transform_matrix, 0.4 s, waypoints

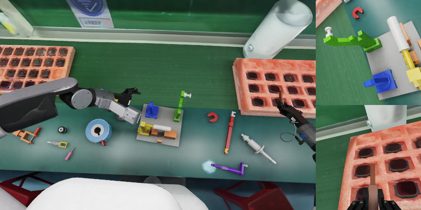R 405 -558 166, 86 9 -51, -6 -96 -27, 15. L 380 73 195, 27 -51 -82, -81 34 -47, 67. Camera 142 -32 841, 33 1 -94, 4 -100 0
right matrix: 0.513 -0.057 0.857 0.405 -0.258 -0.962 0.090 -0.558 0.819 -0.267 -0.508 0.166; gripper: 0.015
left matrix: -0.519 -0.812 0.267 0.380 -0.792 0.340 -0.506 0.073 0.320 -0.474 -0.820 0.195; gripper: 0.067

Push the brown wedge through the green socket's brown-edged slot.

right matrix: 0.531 0.290 0.796 0.453 -0.024 -0.934 0.356 -0.432 0.847 -0.209 -0.489 0.135; gripper: 0.000
left matrix: -0.518 -0.812 0.268 0.380 -0.793 0.339 -0.506 0.073 0.320 -0.475 -0.820 0.195
